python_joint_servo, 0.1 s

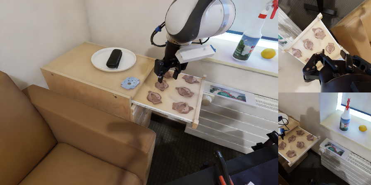R joints 18 20 1 -132 4 155 2, 502 175 106, 1 6 -100, -19 98 5, 71. Camera 45 432 492, 70 -21 -68, -24 -97 5
arm.servo_j([0.307, 0.354, 0.024, -2.312, 0.079, 2.710, 0.027])
arm.gripper.move(0.071)

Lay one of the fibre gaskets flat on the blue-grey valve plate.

arm.servo_j([0.360, 0.557, -0.007, -2.132, 0.031, 2.698, 0.094])
